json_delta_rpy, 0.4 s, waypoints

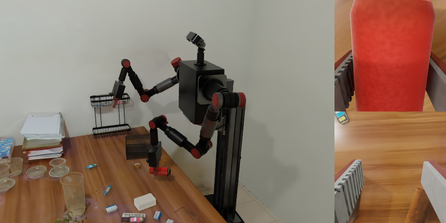R 514 -392 330, 35 6 -93, 9 -100 -3, 45. L 331 103 74, -5 0 -100, -45 -89 2, 43. Base. Head -6 51. Camera 656 1542 978, -25 -91 -34, -97 26 0

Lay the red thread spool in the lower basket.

{"right": {"position": {"x": -22.2, "y": 109.6, "z": -30.0}, "rotation": {"roll": 13.0, "pitch": 5.7, "yaw": 1.2}, "grip": 1.00}, "left": {"position": {"x": 52.7, "y": -35.0, "z": 70.0}, "rotation": {"roll": -17.4, "pitch": 4.3, "yaw": 10.1}, "grip": 0.00}, "head": {"pan": 0.0, "tilt": -0.1}}
